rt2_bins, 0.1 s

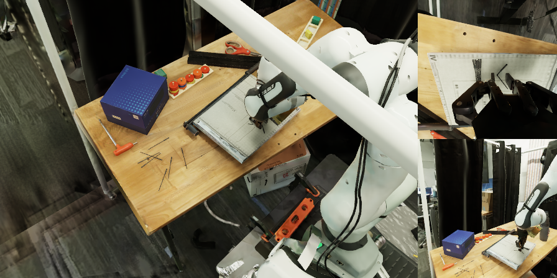R 435 -128 66, -1 0 -100, -5 100 0, 26. Camera -41 552 1234, 40 -36 -84, -67 -74 -1

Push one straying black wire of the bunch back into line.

0 128 128 126 128 128 128 173
